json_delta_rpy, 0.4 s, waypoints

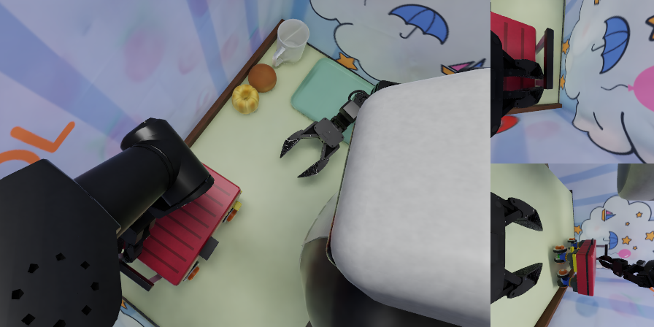R 186 -113 91, 25 94 -21, 97 -26 1, 70. L 382 300 219, -2 67 -74, 100 3 0, 14. Camera 200 85 871, 12 -17 -98, -82 -58 0

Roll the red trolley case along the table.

{"right": {"position": {"x": 0.0, "y": 0.1, "z": 0.0}, "rotation": {"roll": -0.1, "pitch": 0.0, "yaw": 0.0}, "grip": 0.76}, "left": {"position": {"x": 0.2, "y": -20.2, "z": 0.0}, "rotation": {"roll": -0.2, "pitch": 0.0, "yaw": -0.1}, "grip": 0.00}}
